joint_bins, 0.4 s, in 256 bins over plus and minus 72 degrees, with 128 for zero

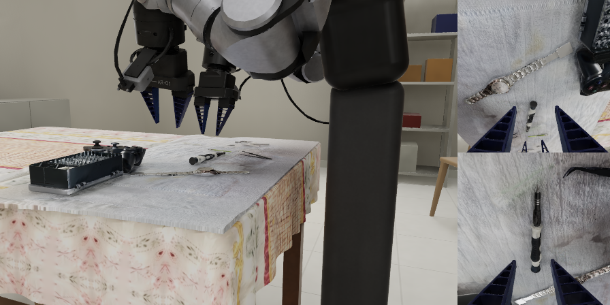R joints -28 -9 25 -110 -27 108 52, 306 -21 72, 5 18 -98, -99 14 -2, 41. L joints -14 30 1 -125 50 109 -29, 307 189 117, 13 -26 -96, 99 -1 14, 47. Camera -90 860 196, 36 -92 -18, -93 -37 0

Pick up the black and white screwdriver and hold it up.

125 124 133 129 124 125 139 95 123 131 119 135 132 126 103 100
